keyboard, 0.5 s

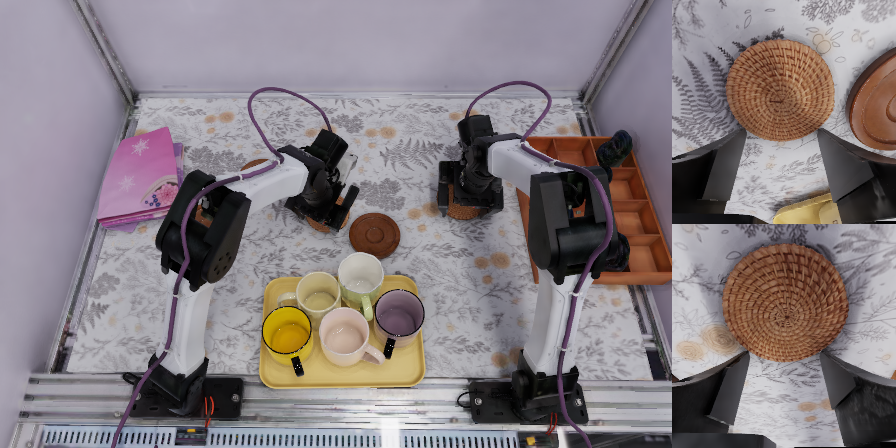R 260 938 584, 1 96 27, 100 0 -6, 78. L -53 936 563, 16 95 28, 87 -1 -49, 78. Camera 954, -2 86 51, 100 2 0

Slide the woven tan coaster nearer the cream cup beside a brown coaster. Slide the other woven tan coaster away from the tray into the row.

R> d2 f1 w41 x1 L> d20 w37 i2 l1
